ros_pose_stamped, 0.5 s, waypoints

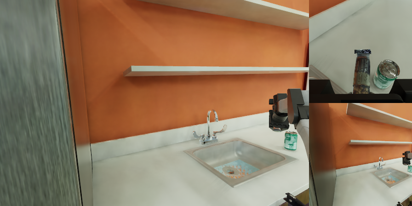R 415 -510 132, 50 -71 -50, -82 -57 -1, 30. Camera -107 444 431, 92 -36 -13, -37 -93 -4
pose: {position: {x: 0.4152, y: -0.5095, z: 0.1315}, orientation: {x: 0.768, y: -0.403, z: 0.443, w: 0.228}}
gripper: {position: 0.0301}

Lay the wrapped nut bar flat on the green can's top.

pose: {position: {x: 0.4121, y: -0.5217, z: 0.1532}, orientation: {x: 0.751, y: -0.412, z: 0.454, w: 0.246}}
gripper: {position: 0.0198}
